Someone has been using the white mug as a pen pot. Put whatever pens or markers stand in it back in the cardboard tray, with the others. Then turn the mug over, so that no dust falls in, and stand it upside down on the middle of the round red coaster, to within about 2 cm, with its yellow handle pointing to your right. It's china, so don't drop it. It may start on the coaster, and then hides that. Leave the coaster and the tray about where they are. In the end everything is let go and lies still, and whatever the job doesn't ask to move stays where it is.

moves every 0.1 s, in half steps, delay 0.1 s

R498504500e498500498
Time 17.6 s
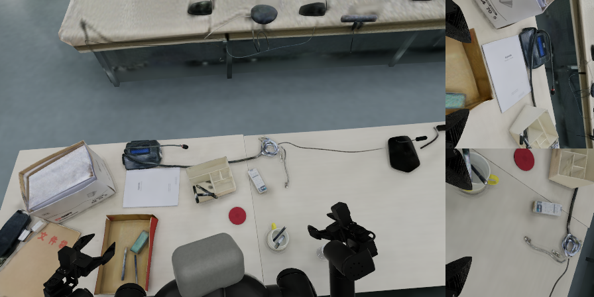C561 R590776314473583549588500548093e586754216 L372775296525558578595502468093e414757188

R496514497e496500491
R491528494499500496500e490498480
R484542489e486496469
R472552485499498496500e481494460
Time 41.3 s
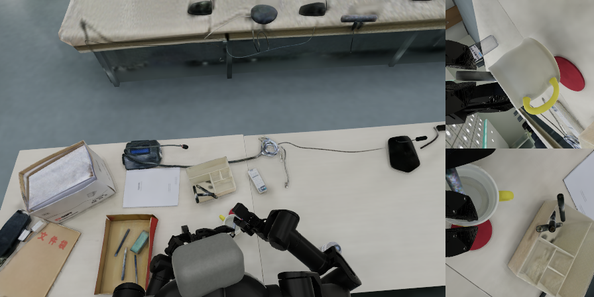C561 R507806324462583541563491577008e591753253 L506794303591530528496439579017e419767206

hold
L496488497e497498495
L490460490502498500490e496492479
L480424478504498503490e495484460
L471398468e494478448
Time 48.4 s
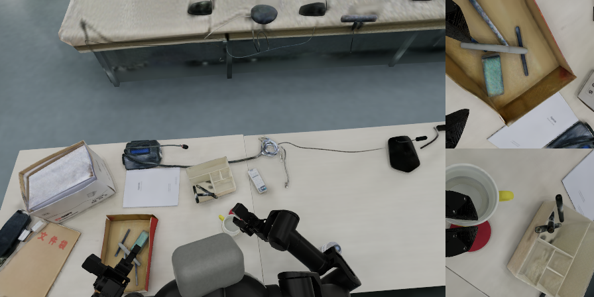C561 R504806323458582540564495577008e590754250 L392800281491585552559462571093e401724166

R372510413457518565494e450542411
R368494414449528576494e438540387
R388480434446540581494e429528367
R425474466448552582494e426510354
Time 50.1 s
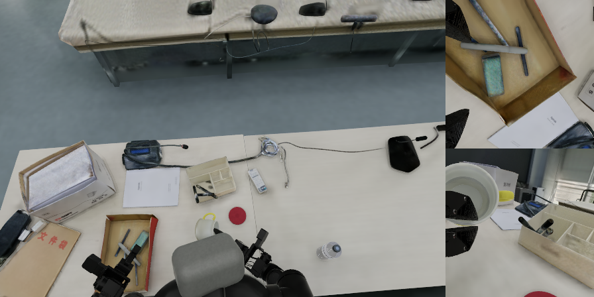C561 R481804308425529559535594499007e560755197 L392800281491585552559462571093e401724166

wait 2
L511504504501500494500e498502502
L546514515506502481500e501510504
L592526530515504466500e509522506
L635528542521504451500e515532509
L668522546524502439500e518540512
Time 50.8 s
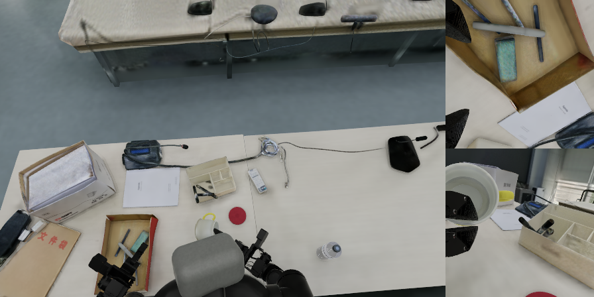C561 R481804308425529559535594499007e560755197 L405803285507581558553447566093e402727167

L689508546525500431500e521544516
L697492543526500428500e523546517
L693476534525498429500e525544519
L674462525522496435500e523540517
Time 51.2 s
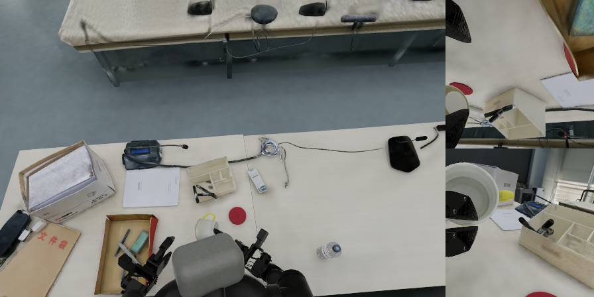C561 R481804308425529559535594499007e560755197 L442802295541556572520417553093e405734170

L656456513517496440500e521536516
L625458507514498450500e519530516
L591466503511498463500e516524513
L553478500506498479500e509514508
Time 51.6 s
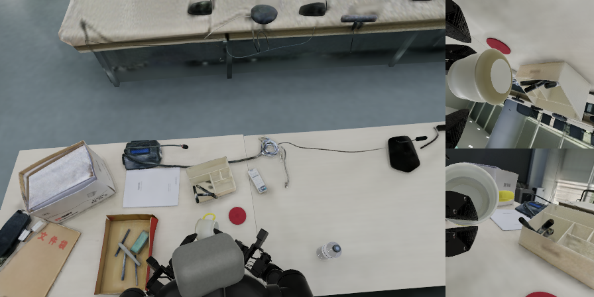C561 R481804308425529559535594499007e560755197 L471794297555527579485410542093e409741173

L522492500502498490500e506506503
L506498503
hold
hold
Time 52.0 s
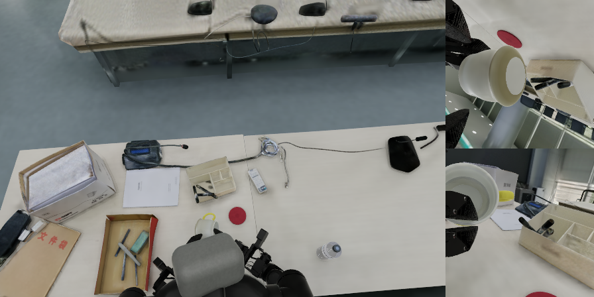C561 R481804308425529559535594499007e560755197 L475792297556522580478411540093e411743174

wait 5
L509508516496500501500e510516510
L534522549488502500500e536550533
L560522572482504497500e559572554
L557506566486504497500e553562553
L530498534494502499500e525530527
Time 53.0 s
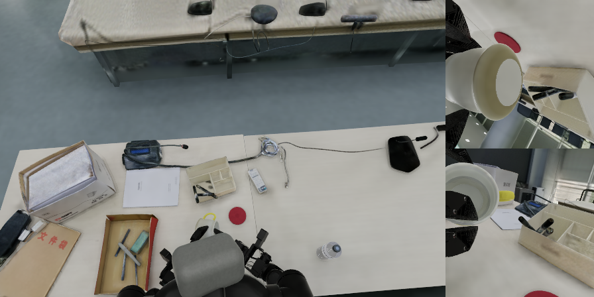C561 R481805308425529560535594499007e560755196 L483796307557530576479415549093e417751179

L508498510
hold
hold
hold
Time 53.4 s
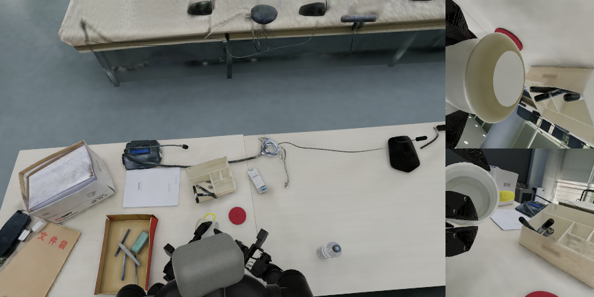C561 R481804308425529559535594499007e560755196 L485796310558531576479416550093e420754182

L502500500500500500460
L504500501500500500460
L502500500500500500460e476502508
L502500500500500500460e476502510
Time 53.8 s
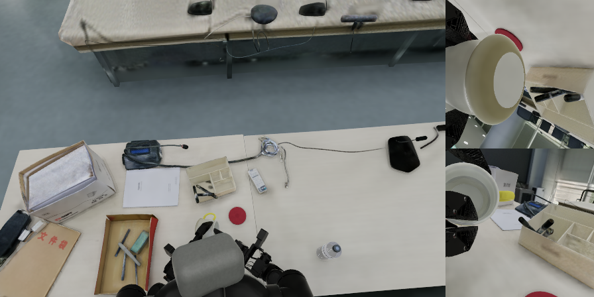C561 R481804308425529559535594499007e560755196 L485796309558531576479416550086e420754182

L502500500500502500460
L500498500500502500460
hold
hold
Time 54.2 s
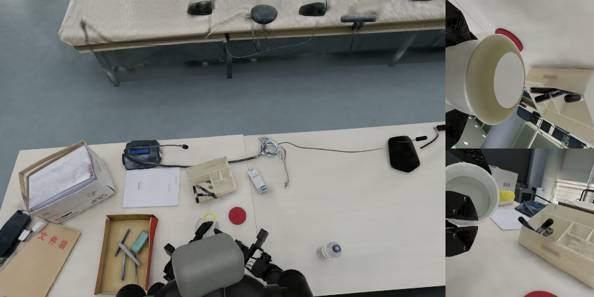C561 R481804308425529560535594499007e560755196 L485796310558531575479416550086e417754183

hold
hold
hold
hold
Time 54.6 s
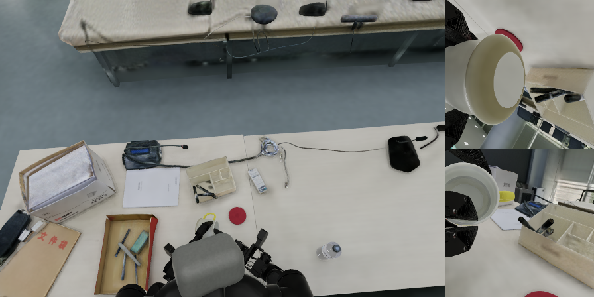C561 R481804308425529560535594499007e560755197 L485796309558531575479416551086e417754184

hold
R502500498500500500540
R504498499500500500540
R504502499498500498538e527496507
R506508499499500496520e527498507
R503510496499498496509
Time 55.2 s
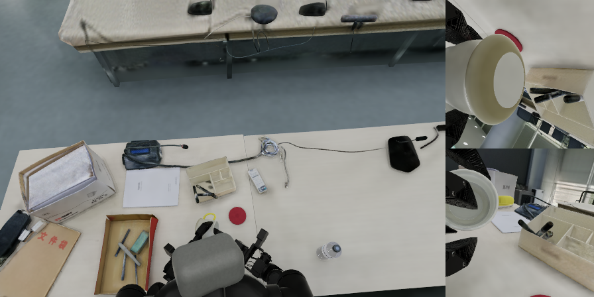C561 R481803308425528559534594499044e562755197 L485796309558531575479416551086e417754184

R504508501
R506508501
R506506501
R504504501
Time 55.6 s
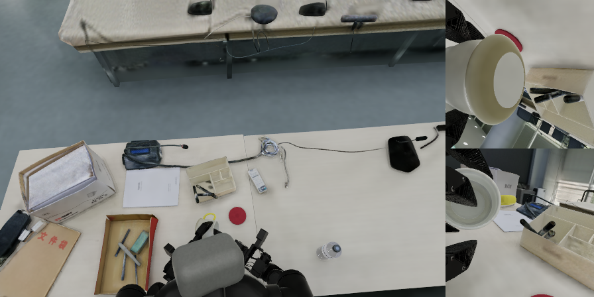C561 R481803308424529559535594499050e563755197 L485796309558531575479416551086e417754184

R504504501
hold
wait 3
R518500493e508490491
R557496476500504500500e528466471
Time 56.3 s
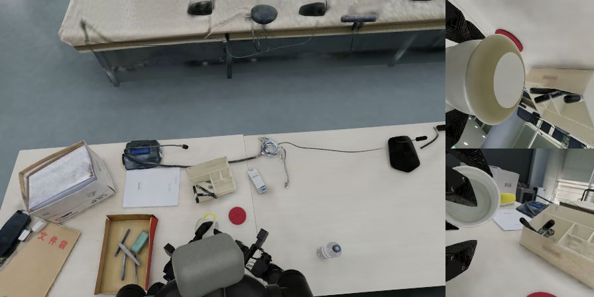C561 R483804308425529559535593499050e566752195 L485796309558531575479416551086e417754184

R597488451498506498500e552436451
R609480437499504494500e564416443
R593474440499498494500e559418454
R559478458e540442473
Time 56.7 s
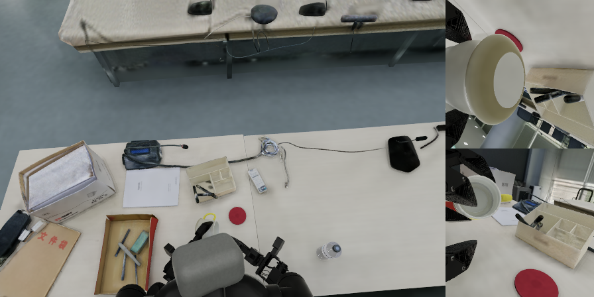C561 R500800299427530561537593498050e573743189 L485796309558531575479416551086e417754184

R524490480e517472487
R503496493
R496496497
R496498497
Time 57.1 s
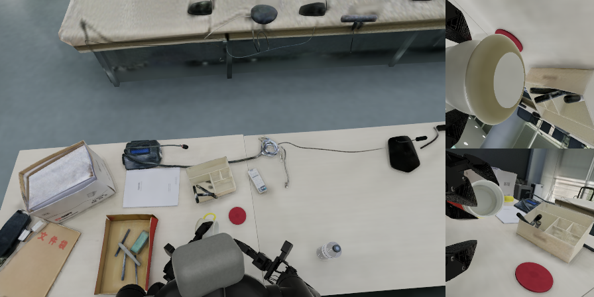C561 R505799296427532560538592498050e577737186 L485796310558531575479416551086e417754184

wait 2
L502502502e502502502
L505506505503502505490e501504506
L509512506506504509490e500508510
L515516509510506514490e501512514
L518520514513508519490e500516520
L523522517516510521490e499518526
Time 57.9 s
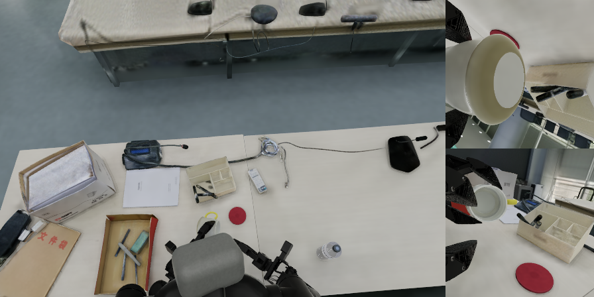C561 R505798296427531560538592498050e577737186 L487799311558532575488412546086e417756186

L527526519520512526490e498520532
L531528520521514530490e499522536
L532526522525514531490e499522540
L534526525528516534490e498522544
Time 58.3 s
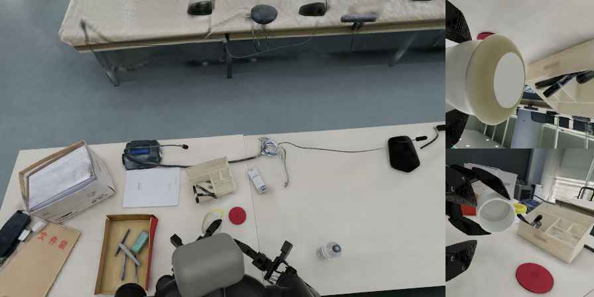C561 R505798296427531560538592498050e577737186 L493804316558532575514405529086e416761194

L536530525530520536490e499524549
L538528527531522538490e499522551
L538526527533522541490e498522553
L540524526535524539490e498520555
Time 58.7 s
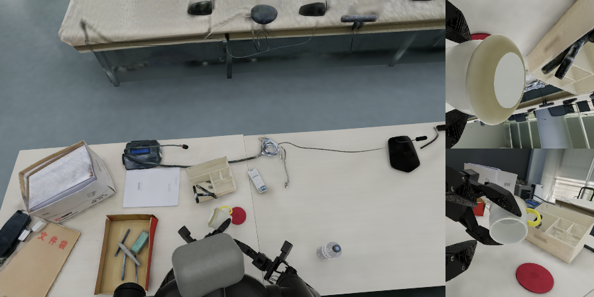C561 R505798296427531560538592498050e577737186 L500809320560532573540409506086e416765203

L538526523535526539490e498518555
L534528525537526542490e498514557
L534526525537526542490e498512557
L530526522535526541490e498510555
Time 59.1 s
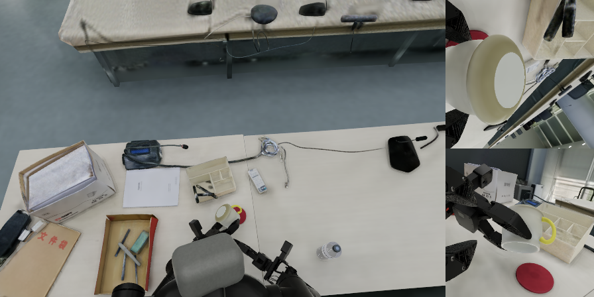C561 R505798296427531560538592498050e577737186 L507815325565532570564427474086e416768213

L526524523535526539490e498508555
L523526521533526539490e496506552
L518524522532524536490e497504548
L514522521530524534490e498502544
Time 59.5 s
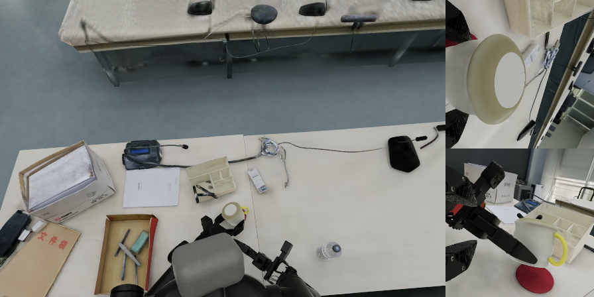C561 R505798296427531560538592498050e577737186 L512820329568534565573458446086e415770224

L509522518527522531490e499500538
L505522517523518529490e498500534
L503518515520514524490e498498530
L502514513517512519490e498498524
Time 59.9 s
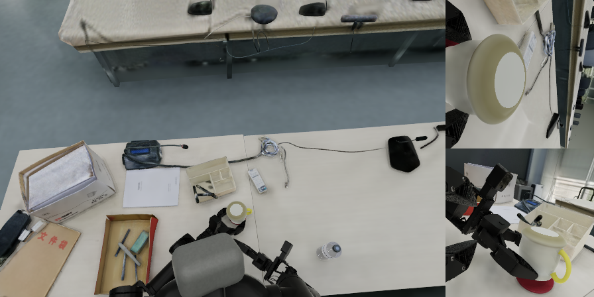C561 R505798296427531560538592498050e577737186 L514825332569538561570486430086e415770231

L502508511512510512490e499498518
L500504508507506505490e500500510
L499498506e501500504
L499498504
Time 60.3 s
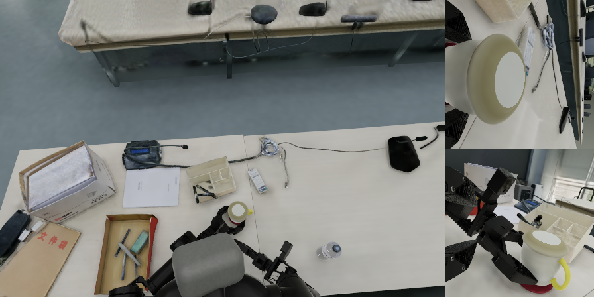C561 R505798296427531560538592498050e577737186 L514827333570540559566496425086e415770235

L499496504
L499496504
L501494504
hold
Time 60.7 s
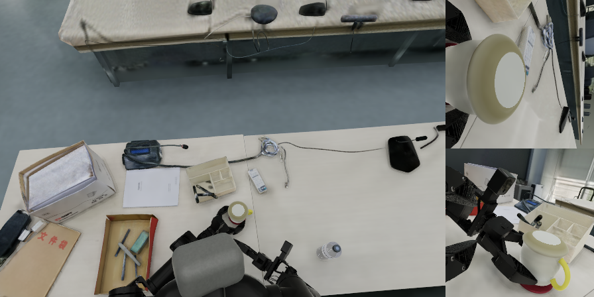C561 R505798296427531560538592498050e577737186 L514827333570540559565497425086e415770235

hold
L500502502
L500506502
L500508500
L502506500
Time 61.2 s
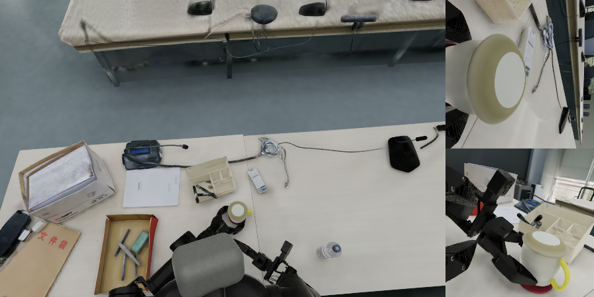C561 R505798296427531560538592498050e577737186 L514828334570540559566497425086e415770235

L502508500
L500508498
L500508498e492498511
L503508496e492498513
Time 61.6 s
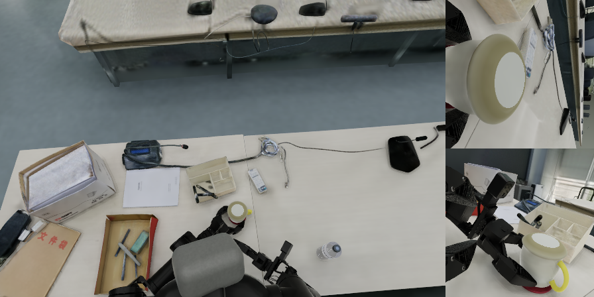C561 R505798296427531560538592498050e577737186 L514829334570539560566497425086e415770235

L500510498
L500510498
L500506498
L500506498
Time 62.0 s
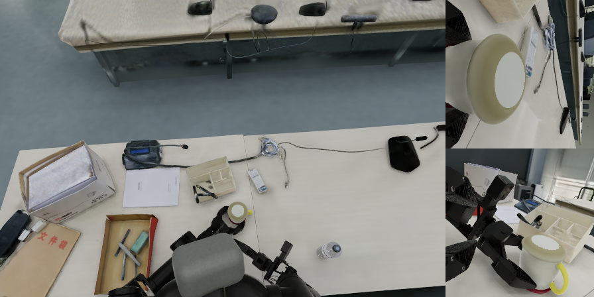C561 R505798296427531560538592498050e577737186 L514830334570539560566497425086e415770237

L500504498
L500504498
L498504498
L498504498
L500504498
L500504498
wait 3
L498502498500500502514
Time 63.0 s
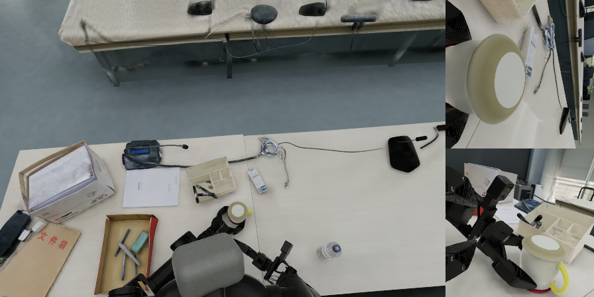C561 R505798296427531560538592498050e577737186 L514830334570539560566497425086e415770237

L496502497500500502508
L498502498500500502507
hold
hold
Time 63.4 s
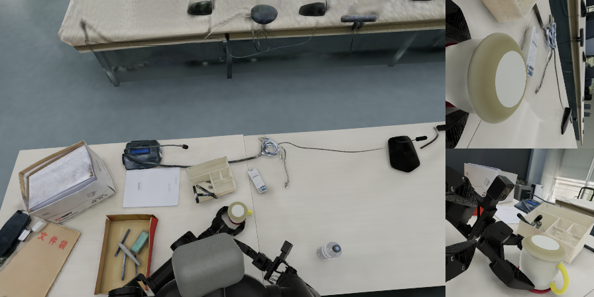C561 R505798296427531560538592498050e577737186 L514831334570540559566497425092e415770237

hold
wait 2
L491496494e494500489
L472488476500498498500e478496467
L449478458e458492443
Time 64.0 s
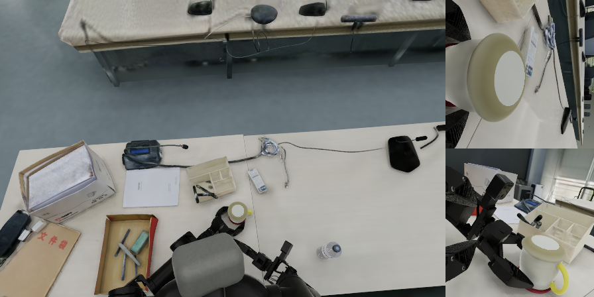C561 R505798296427531560538592498050e577737186 L513829333570540560566498425093e413769235

L437472447e450486432
L442466452e453482436
L461474468500500500500e470486456
L482488486e487494481
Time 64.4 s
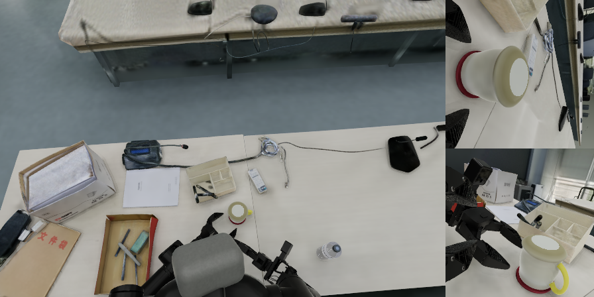C561 R505798296427531560538592498050e577737186 L503824324570539560566497425093e405767224

L494498497
hold
hold
hold
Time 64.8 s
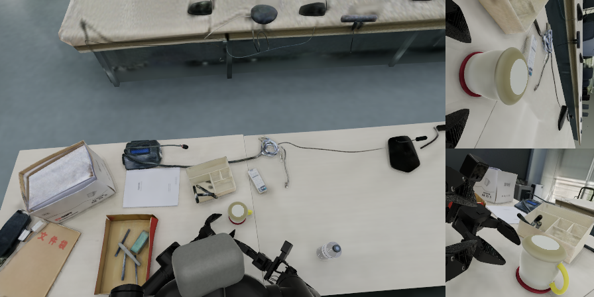C561 R505798296427531560538592498050e577737186 L501823322570539560566497425093e403766222

hold
hold
hold
hold
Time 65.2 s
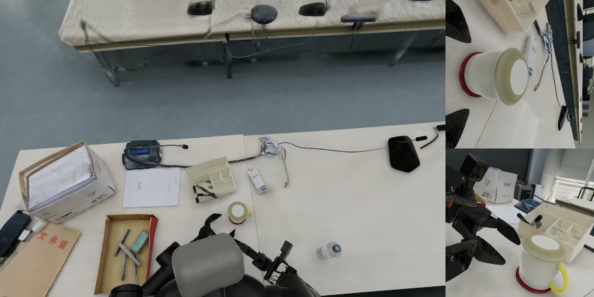C561 R505798296427531560538592498050e577737186 L501823322570539560566497425093e403766222

hold
hold
hold
hold
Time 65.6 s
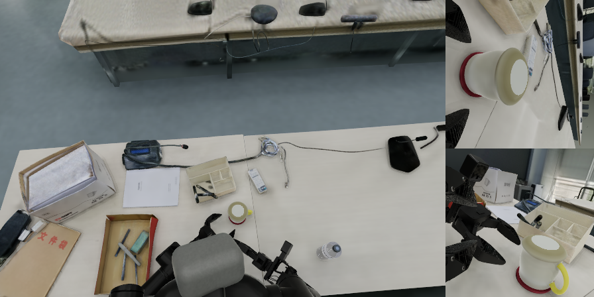C561 R505798296427531560538592498050e577737186 L501823322570539560566497425093e403766222

hold
hold
hold
hold
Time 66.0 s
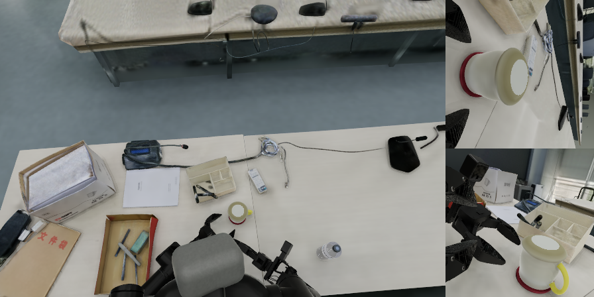C561 R505798296427531560538592498050e577737186 L501823322570539560566497425093e403766222

done
